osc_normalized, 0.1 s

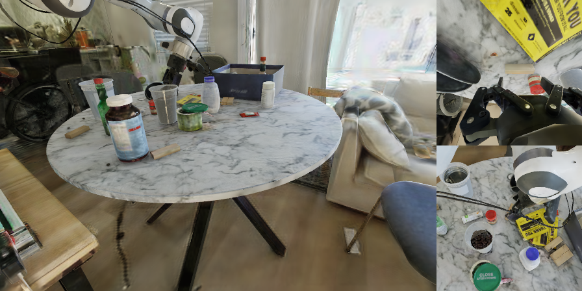R 667 95 53, -45 21 -87, -43 -90 0, 88. Camera 82 -643 284, 69 55 -47, 60 -80 -4

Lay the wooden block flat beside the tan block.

[0.003, 0.001, -0.051, 0.000, -0.007, -0.004, -1.00]
